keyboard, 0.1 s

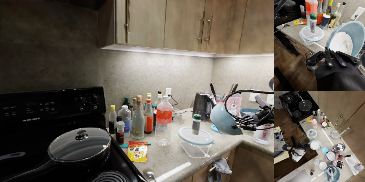R 546 327 677, -68 57 46, 45 -17 88, 4. Camera 490, 0 20 98, 100 -2 0

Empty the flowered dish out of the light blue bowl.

> x4
